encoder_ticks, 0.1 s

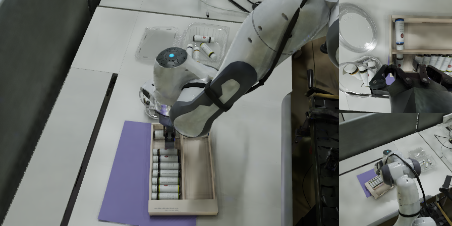R joints -14 41 2 -113 1 153 -23, 593 -133 20, 0 1 -100, -16 99 1, 56. Camera 498 471 996, 9 -58 -81, -99 -16 0
1887,2510,2067,766,2064,3791,1785,56

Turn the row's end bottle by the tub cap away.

1886,2513,2064,780,2056,3779,1778,43
